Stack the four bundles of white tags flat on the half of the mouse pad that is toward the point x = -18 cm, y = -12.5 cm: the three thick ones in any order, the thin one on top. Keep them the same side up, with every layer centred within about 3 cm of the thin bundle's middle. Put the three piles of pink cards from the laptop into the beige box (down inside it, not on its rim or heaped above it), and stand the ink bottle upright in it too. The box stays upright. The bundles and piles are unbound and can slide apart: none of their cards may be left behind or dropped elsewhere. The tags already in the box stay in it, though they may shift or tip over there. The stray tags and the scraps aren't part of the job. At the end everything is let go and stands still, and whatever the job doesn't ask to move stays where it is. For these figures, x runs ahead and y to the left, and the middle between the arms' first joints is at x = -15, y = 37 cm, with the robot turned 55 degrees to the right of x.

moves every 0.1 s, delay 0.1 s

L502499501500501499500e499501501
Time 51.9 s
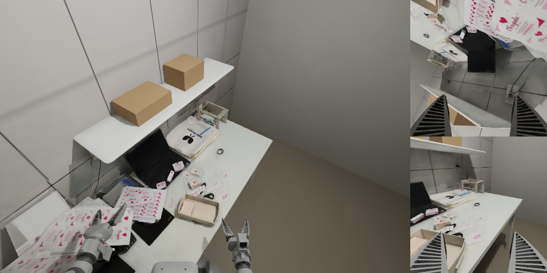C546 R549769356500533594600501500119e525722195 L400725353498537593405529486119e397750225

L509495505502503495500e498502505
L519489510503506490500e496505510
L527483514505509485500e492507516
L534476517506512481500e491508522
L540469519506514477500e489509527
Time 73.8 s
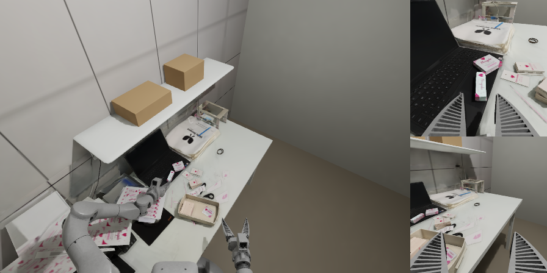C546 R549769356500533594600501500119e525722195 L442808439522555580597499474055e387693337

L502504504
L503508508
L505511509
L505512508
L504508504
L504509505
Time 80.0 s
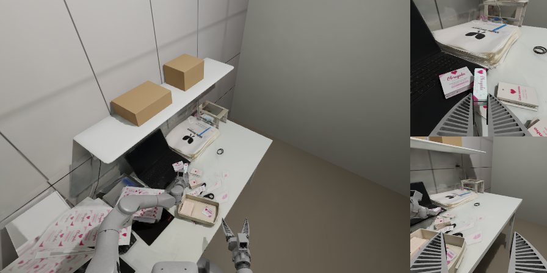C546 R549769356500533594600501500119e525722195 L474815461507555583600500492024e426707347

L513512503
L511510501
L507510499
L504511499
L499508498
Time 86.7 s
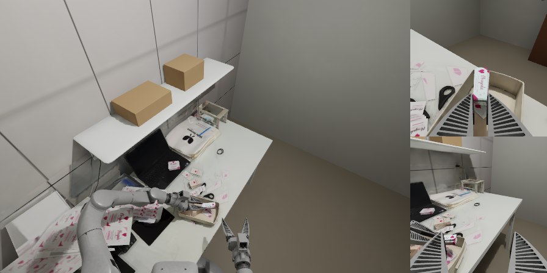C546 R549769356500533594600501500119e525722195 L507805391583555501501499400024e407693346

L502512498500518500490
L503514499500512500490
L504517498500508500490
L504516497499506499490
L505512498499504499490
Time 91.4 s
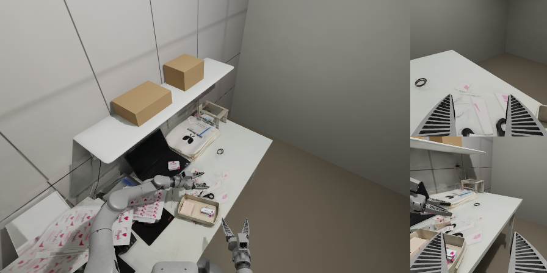C546 R549769356500533594600501500119e525722195 L512790439583538541542506409098e415700347

L473495562498470495500e502503500
L464500556497470496500e502503500
L456506549496470497500e502504500
L451512539495471498500e502504500
L447518529494471499500e502504500
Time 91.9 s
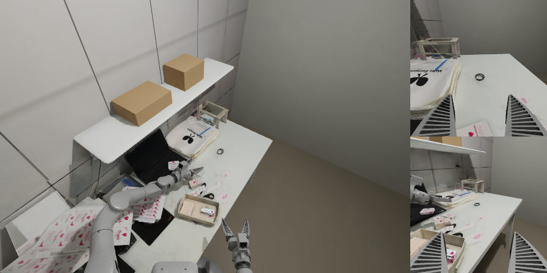C546 R549769356500533594600501500119e525722195 L492790468552537577584498445098e415701347

L446521519493473500500e502504500
L447524510492475501500e502503500
L449524502492477501500e502503500
L453525495492479502500e501504500
L459523490493482502500e501503500
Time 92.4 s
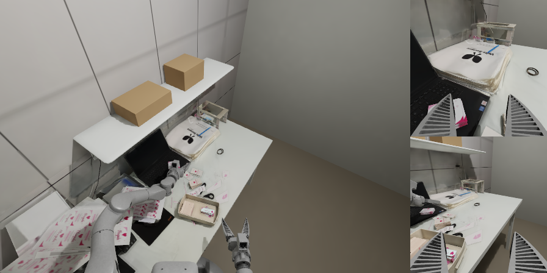C546 R549769356500533594600501500119e525722195 L464801473513548587599496487098e416702347

L466521487493485502500e501503500
L472516487494488502500e501502500
L480513489496491501500e501501500
L488509493497495501500e501502500
L495504496e500501500
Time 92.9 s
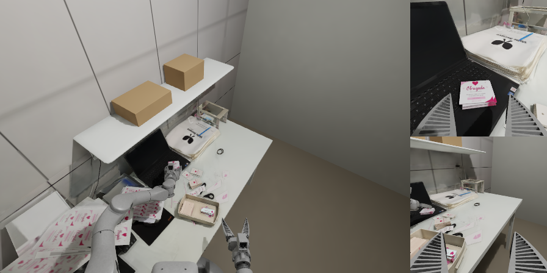C546 R549769356500533594600501500119e525722195 L452808468496555583600499506098e417703347

L497502498
L497501499
L497501500
L497501500
L497501499
L498501499
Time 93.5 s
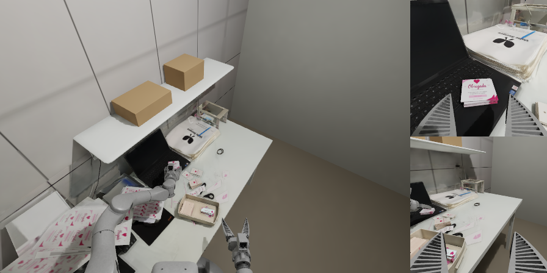C546 R549769356500533594600501500119e525722195 L452808468495555583600499506098e417704347

hold
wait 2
L499504505500499500510
L499508509500499500510
L504512509500501500506
L504513508
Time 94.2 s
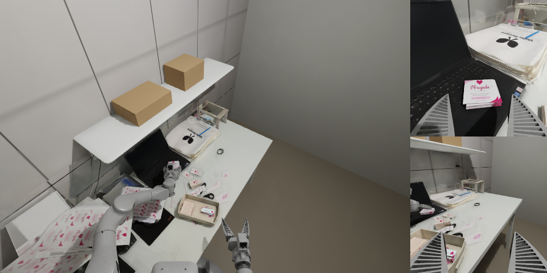C546 R549769356500533594600501500119e525722195 L450810471494555583600500508107e420706347

L503508504
L504508504500500499508
L503510507500500499508
L504514507
L504513506
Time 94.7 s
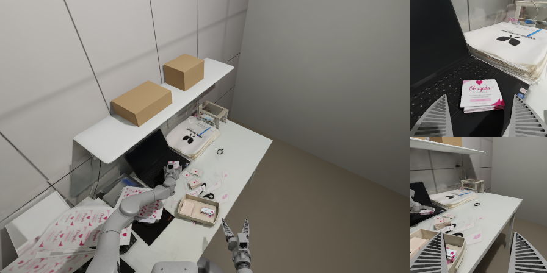C546 R549769356500533594600501500119e525722195 L450815475494555583600499508114e427711346

L504513504
L504513504
L504511501
L505508498
L504504498500501500477
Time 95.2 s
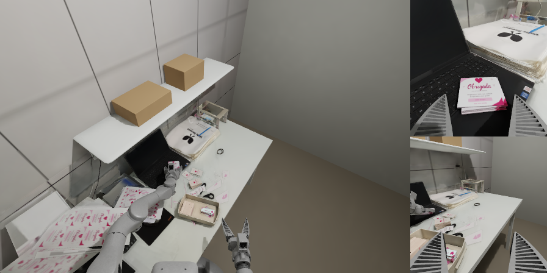C546 R549769356500533594600501500119e525722195 L450819477494555583600499508114e434716344

L504502499500501500477
L503501500500501500460
L502501500500500500472
L502501499500500500482
L502501499500501500482
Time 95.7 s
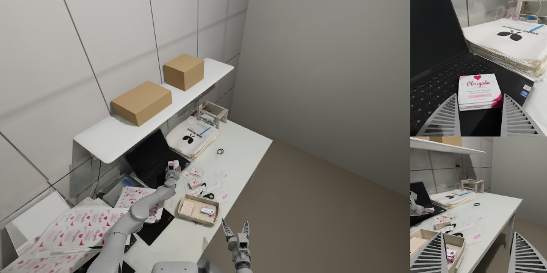C546 R549769356500533594600501500119e525722195 L451820477494555583600499508080e435716344

L502501499500501500482
L501498500
L501496500
L500489498
L498481498
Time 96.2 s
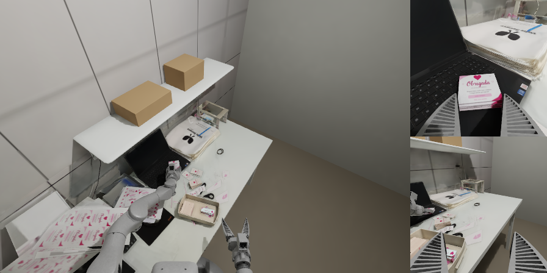C546 R549769356500533594600501500119e525722195 L452820475495556583600499507080e431714345

L497471500
L497466500
L496464499
L496464499
L496476502
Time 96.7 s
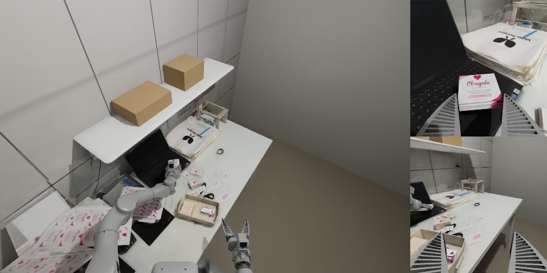C546 R549769356500533594600501500119e525722195 L452807472495556583600499507080e421704347

L497488504
L497495503
L498495503
L497495504
L498495504
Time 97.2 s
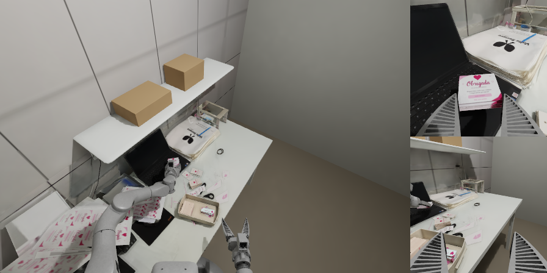C546 R549769356500533594600501500119e525722195 L452805472495556583600499507080e419702348

L498497503
L500498501
hold
hold
hold
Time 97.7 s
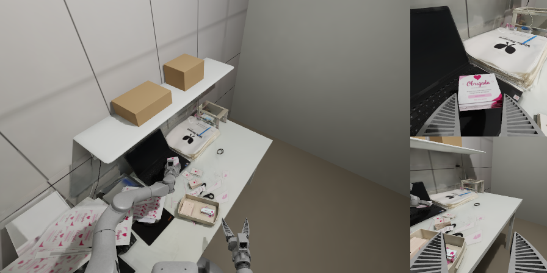C546 R549769356500533594600501500119e525722195 L451804473495555583600499507080e420701348

hold
L509498498500501499490e503499501
L535494493502504499490e509496502
L570488483503509497490e519494503
L601484467504513496490e527490503
L616481450505515495490e534487502
L620484431504517494490e539485500
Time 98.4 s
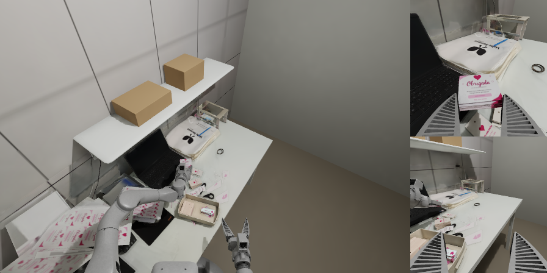C546 R549769356500533594600501500119e525722195 L487798460511549586599496490080e429698348

L611488414503518495490e542483497
L591494402501517496490e544481494
L566502397499516498490e544481491
L538506401497513500490e542481488
L511509411496510502490e539483486
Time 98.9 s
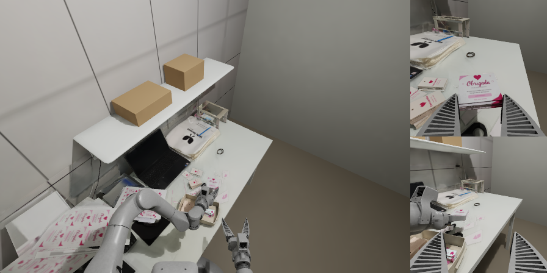C546 R549769356500533594600501500119e525722195 L525799412536548580592492463080e449690345

L490510425497507504490e535486485
L476509441498504506490e531489485
L471507457498502506490e525491487
L474504472498501505490e518493490
L482501485499500503490e510496494
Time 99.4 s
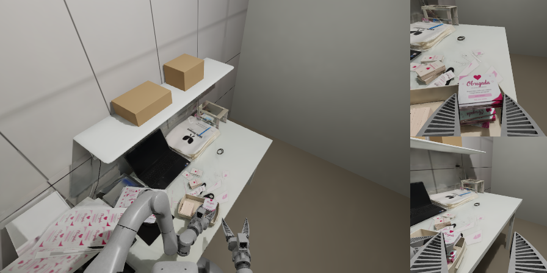C546 R549769356500533594600501500119e525722195 L514803384537555575590498457080e463685340

L492500495e505499497
L498500499
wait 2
L498501500
L498501500
hold
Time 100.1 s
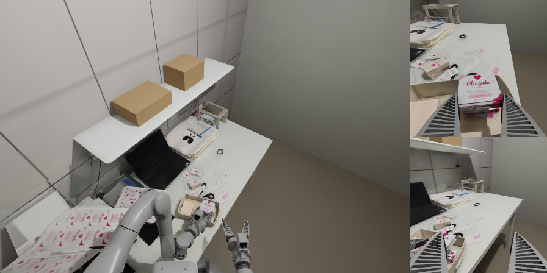C546 R549769356500533594600501500119e525722195 L512803383536555575590499457080e465685338

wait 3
L501507500
L501512500
L501514498
L501515498e492517505
L501515498e489518506
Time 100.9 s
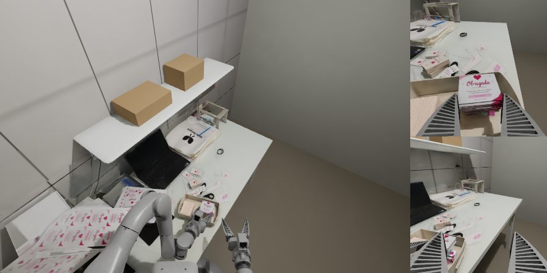C546 R549769356500533594600501500119e525722195 L513807383537555575590499456080e465688338

L498511498
L500507498
L501507499
L501505499e494507503
L501503498e494504503
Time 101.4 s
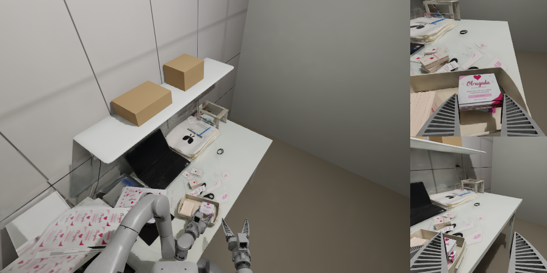C546 R549769356500533594600501500119e525722195 L512811383537555575590499457080e462692340

L500502499500500500526
L501501498500501500526
L501500498500501500520
hold
hold
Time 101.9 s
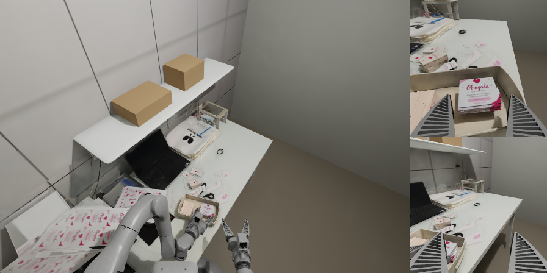C546 R549769356500533594600501500119e525722195 L512811383537555575590499457104e462692340

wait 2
L499493498
L498485496
L498473494500500500495
L496467491501499500495
L498477495e514480490
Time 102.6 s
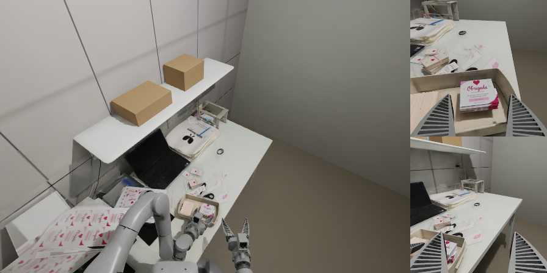C546 R549769356500533594600501500119e525722195 L511802379536556575590499457100e464686338

L501491499
L499498502
L498499502
L498499502
L498499502
L499499502
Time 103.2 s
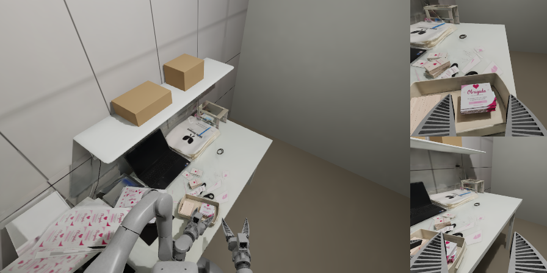C546 R549769356500533594600501500119e525722195 L511801379537555575590499457100e468683336

hold
hold
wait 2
L504500498499500499500e496500503
L514500492496501496500e490500507
L529498485494502492500e482502512
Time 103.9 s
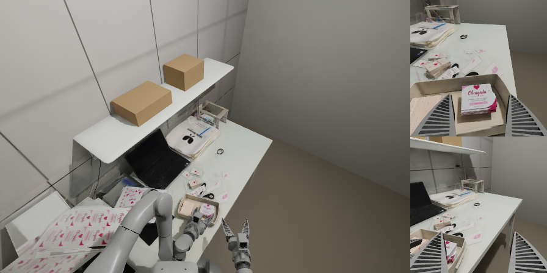C546 R549769356500533594600501500119e525722195 L513800379537556574590497457100e464683338

L541492482492502488500e473505516
L547481488492501486500e464507519
L550466500494500483500e455509520
L544452517497498482500e447512519
L531439536501496482500e440514516
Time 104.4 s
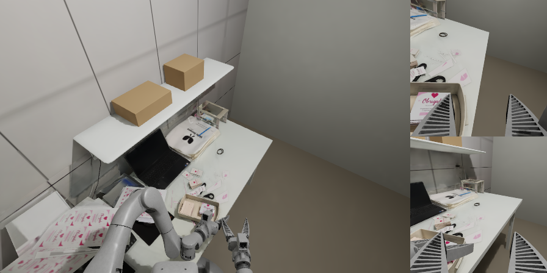C546 R550766357501531595600500499118e525722195 L537787374553552567585469457100e452684345

R498509497 L519420559506494480500e434514512
R496512496 L500500500500500500500
R493519493496498501500 L500500500500500500500
R496510496 L515482504500500495500
R498502499 L505493503
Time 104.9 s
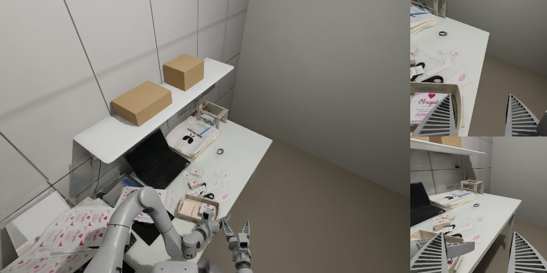C546 R550767357501532595600500499118e526722195 L536789374552554567586470458099e449685346

R497505498 L504495501
R498505498 L504495501e493504502
R498506498 L504495501e493504502
R498506498 L504496501
R498506498 L504496501
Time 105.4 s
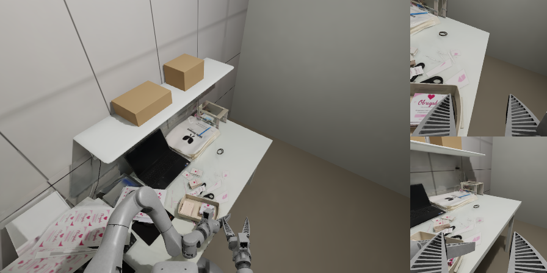C546 R550767357500532595600500499118e526722195 L536789374552554567586470458099e447684346

R498506498 L504496501
R498506498 L498496504501499500500e499497500
R498506498 L481498512501497503500e496488500
R499506498 L456499523500494507500e493475500
R500505498 L428497535500489511500e489462499
R500502499 L408489540502486514500e487453496
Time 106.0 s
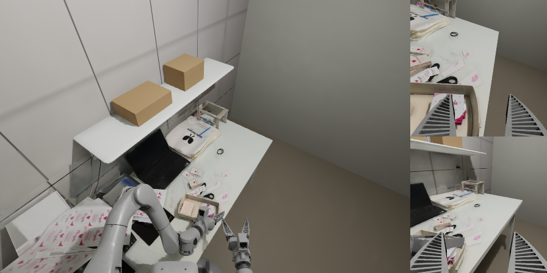C546 R549768357500532595600501500118e526722195 L518790382539559570592479466099e444676345

L389478543503482515500e485446491
L374466541503478516500e483440486
L366452533504476515500e481437479
L362441521506474514500e481439474
L366434507507473512500e482443470
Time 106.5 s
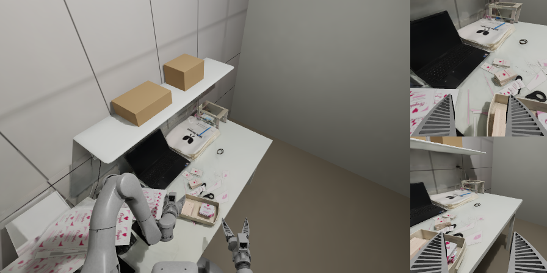C546 R549769356500533594600501500118e526722195 L450775398490561579599509506099e437650338

L377434493507473510500e482448467
L395438483506476507500e483455467
L415448476505480505500e486464469
L440460478505485503500e490475476
L466476486504491502500e495487486
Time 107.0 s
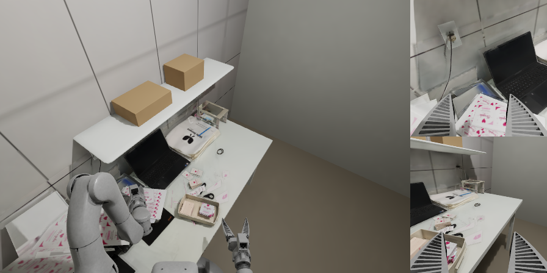C546 R549769356500533594600501500118e526722195 L398748388450550571586520547099e430630325

L488490495502497501500e498495495
L497498499
hold
hold
hold
hold
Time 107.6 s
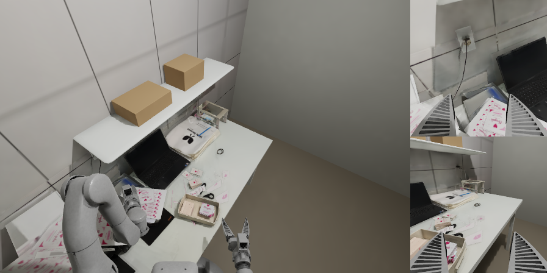C546 R549769356500533594600501500118e526723195 L395746387448549570585520549099e429628323

hold
hold
hold
R494505509498499500500
R487510519496498500500
R481508528496496500500
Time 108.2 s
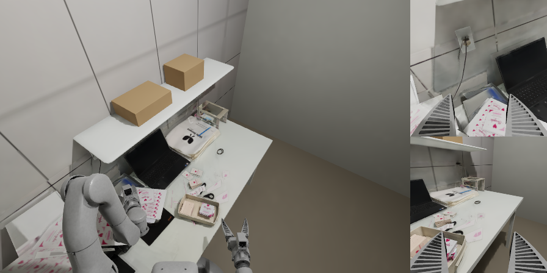C546 R547772359499537593600501501118e527728199 L395746387448549570585519549099e429628323

R480507531497495500500
R481506531497496500500
R481508531496496500500
R480508532496495500500
R480508533496495500500
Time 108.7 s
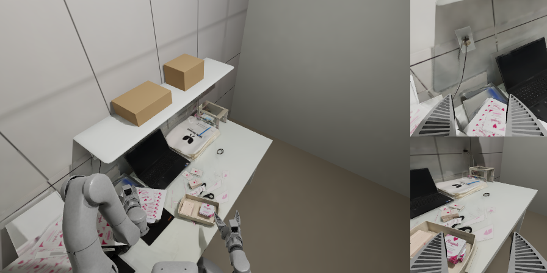C546 R538779372492546589600501509118e532749215 L395746387448549570585519549099e429628323

R486502523498497500500
R486502523498496499500
R482508526495495499500
R479508531494494499500
R486501523498496500500
